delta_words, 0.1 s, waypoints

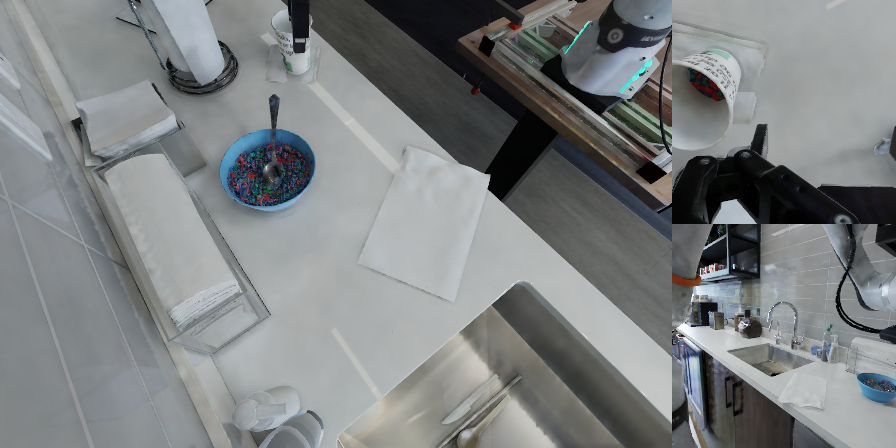R -75 407 596, -11 99 0, 14 2 -99, 87. Camera 739, 0 90 45, 100 0 0

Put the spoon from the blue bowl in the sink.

R left 1 down 2 near 18 tipaway 1 ccw 15 tipright 2 close 1
